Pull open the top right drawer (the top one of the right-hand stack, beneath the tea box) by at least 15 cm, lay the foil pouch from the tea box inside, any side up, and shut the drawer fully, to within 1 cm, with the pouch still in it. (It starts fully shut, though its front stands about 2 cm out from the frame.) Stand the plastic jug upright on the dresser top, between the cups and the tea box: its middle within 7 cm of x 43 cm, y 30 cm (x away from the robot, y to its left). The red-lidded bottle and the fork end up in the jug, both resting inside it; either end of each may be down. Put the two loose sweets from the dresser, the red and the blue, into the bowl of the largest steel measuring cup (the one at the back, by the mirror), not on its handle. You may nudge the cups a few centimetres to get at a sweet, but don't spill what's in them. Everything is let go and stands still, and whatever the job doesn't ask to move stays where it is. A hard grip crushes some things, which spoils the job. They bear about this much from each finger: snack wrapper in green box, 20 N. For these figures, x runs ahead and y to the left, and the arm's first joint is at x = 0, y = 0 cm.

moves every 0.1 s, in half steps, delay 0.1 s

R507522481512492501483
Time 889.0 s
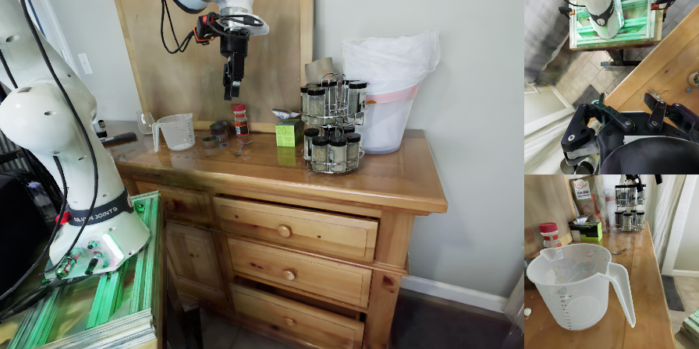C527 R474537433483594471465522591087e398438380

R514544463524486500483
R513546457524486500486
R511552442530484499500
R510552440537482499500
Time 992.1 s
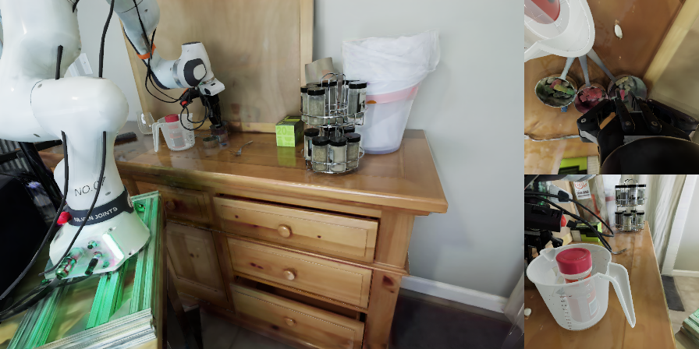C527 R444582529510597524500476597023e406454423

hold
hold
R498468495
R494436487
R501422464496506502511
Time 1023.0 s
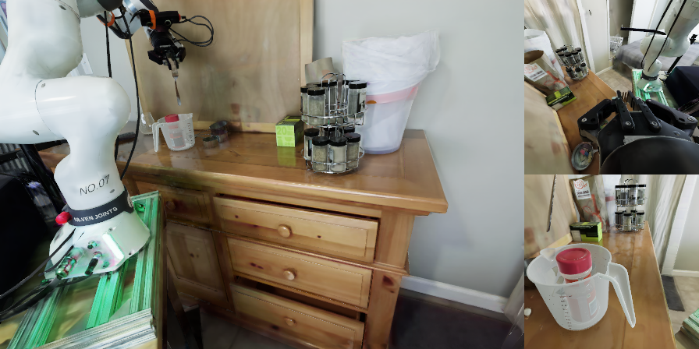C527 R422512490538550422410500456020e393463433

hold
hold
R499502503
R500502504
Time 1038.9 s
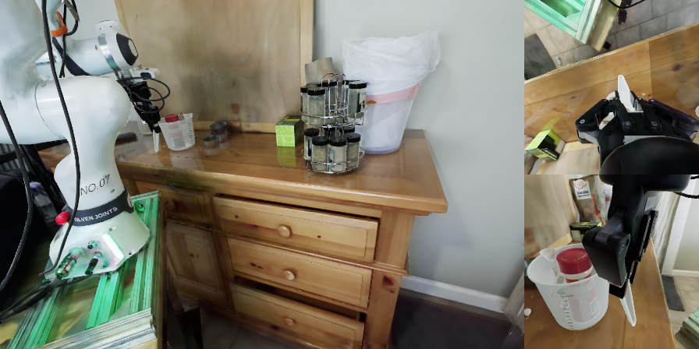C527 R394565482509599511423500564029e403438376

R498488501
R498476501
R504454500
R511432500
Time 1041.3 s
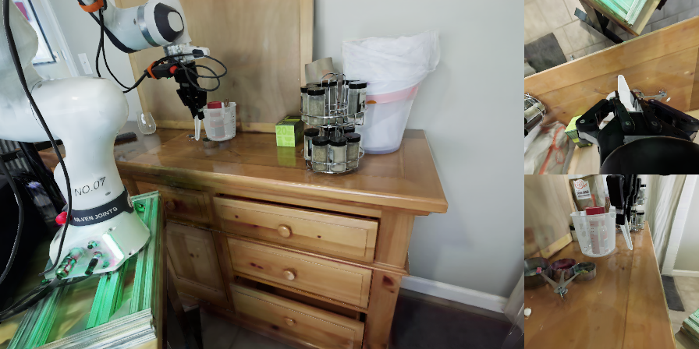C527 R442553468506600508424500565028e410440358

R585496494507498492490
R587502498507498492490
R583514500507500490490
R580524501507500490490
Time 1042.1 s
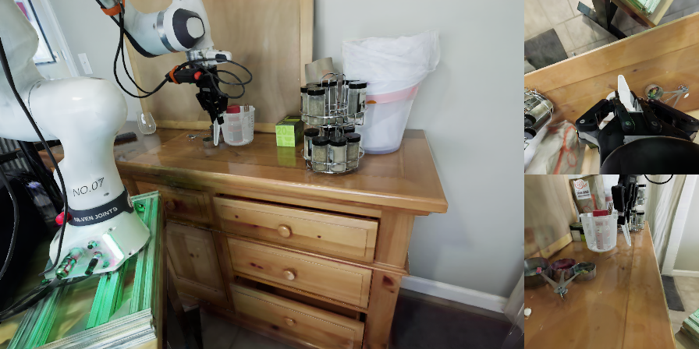C527 R457558463505599509424498565028e411440360

R541520508505498491490
R535518508505500491490
R530516508505500491490
R526516510505500491490
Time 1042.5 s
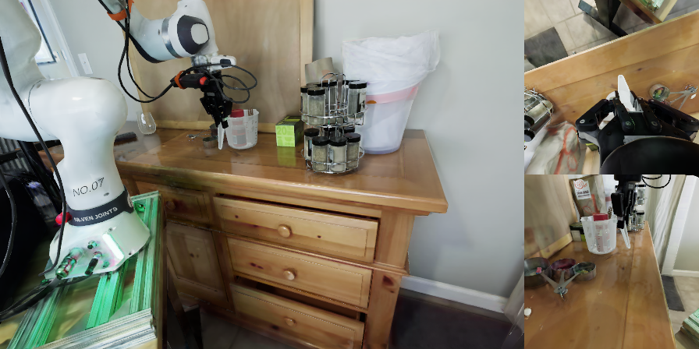C527 R460561463506599509424499564028e412440364

R524512509505500491490
R522514510506500493490
R519516509506500493490
R518516510506500493490
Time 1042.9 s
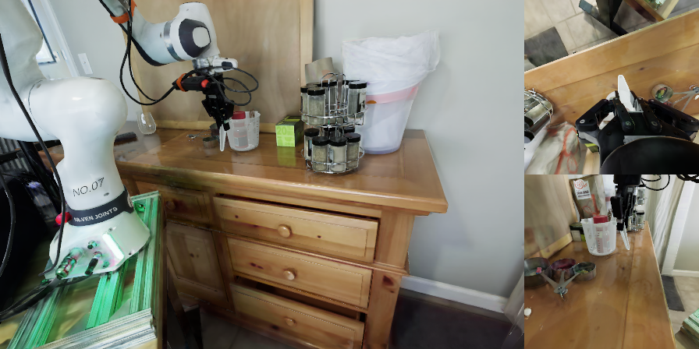C527 R461563463506599508424499565028e412439366

R516512510506500493490
R513508509506498493490
R512508508504498494490
R512508508504500494490
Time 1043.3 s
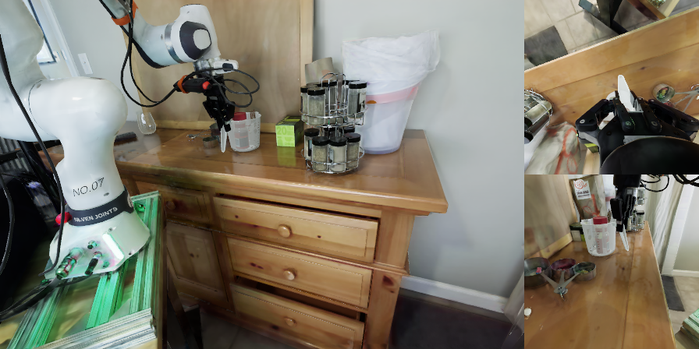C527 R462564463507599509424499565028e412439367

R512508508504500494490
R512508508504500494490
R513506505504500494490
R510504502
R506502499
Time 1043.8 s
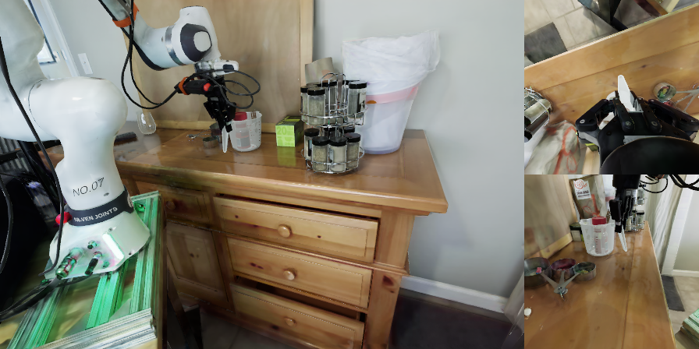C527 R463565464508599510423500564028e412439368

hold
hold
hold
hold
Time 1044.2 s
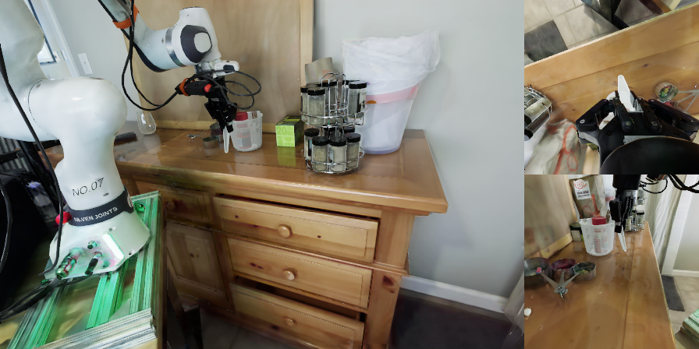C527 R464565464509599511423500564028e412439368

R498498501500502500522
R498498501500502500522
R500498500500500500522
R498498501501500502514
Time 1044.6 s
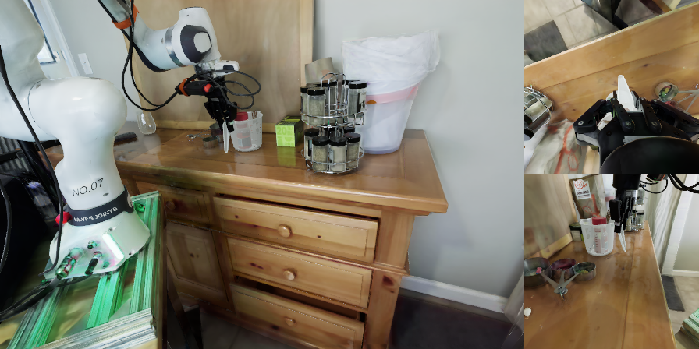C527 R464565464510599511423500564036e412439368

hold
hold
hold
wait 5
R492474493
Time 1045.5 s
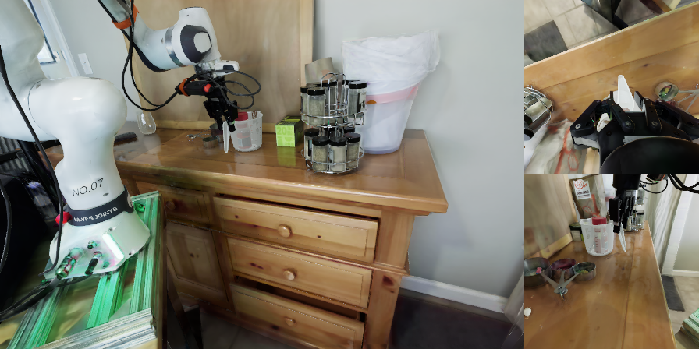C527 R464565464510599511423501564051e412439368

R486452484
R476424471
R469402461
R465388452
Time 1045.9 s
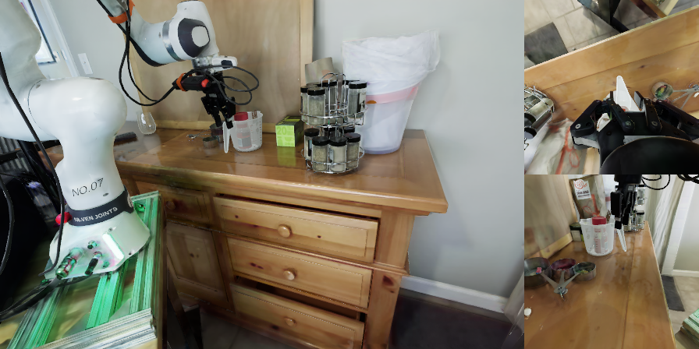C527 R461560463508599511423499564051e411440362

R462382445
R475412454
R487448466499502494500
R496480477498502495500
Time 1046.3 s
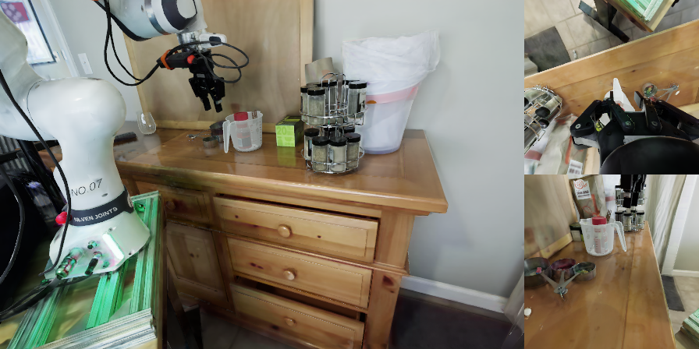C527 R456545458506599513423497564051e408443346

R501500482495502494500
R502508486493502494500
R503506488493502494500
R505504491496502495500
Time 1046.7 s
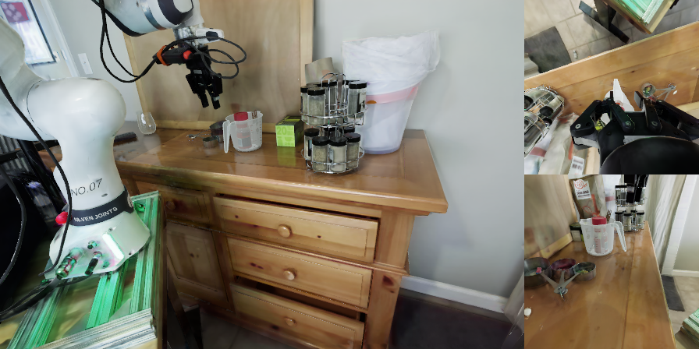C527 R456543457507599513423497564051e407445343

R505502496
R505500498
hold
hold
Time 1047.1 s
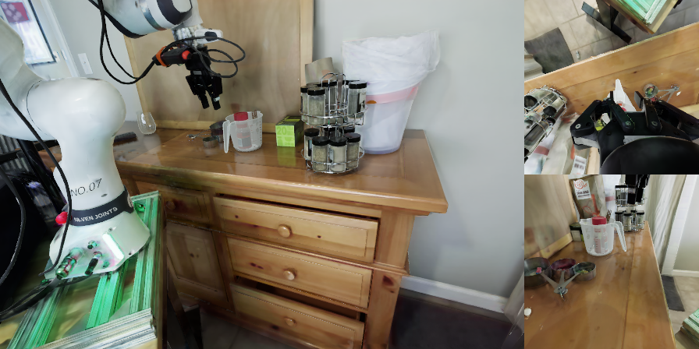C527 R456544456509599511423500564051e406445343

hold
hold
hold
hold
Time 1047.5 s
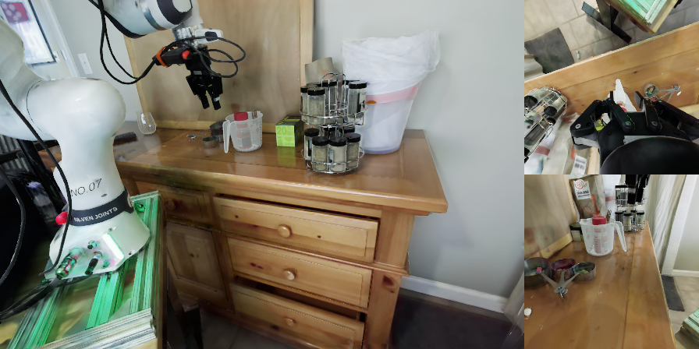C527 R456544456509599511423500564051e406445343

hold
hold
hold
hold
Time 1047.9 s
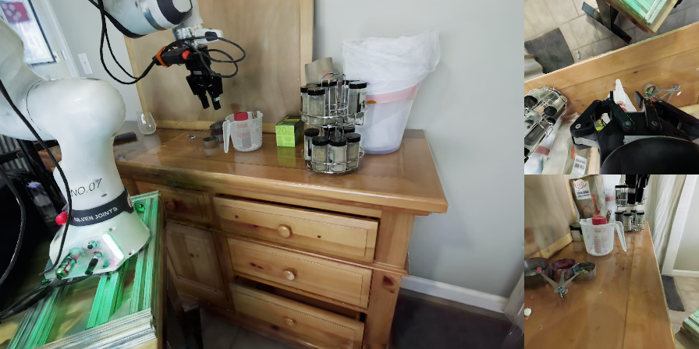C527 R456544456509599511423500564051e406445343

hold
hold
hold
hold
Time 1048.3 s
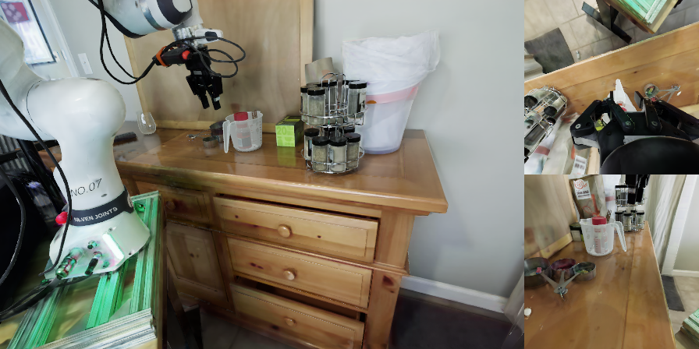C527 R456544456509599511423500564051e406445343

done
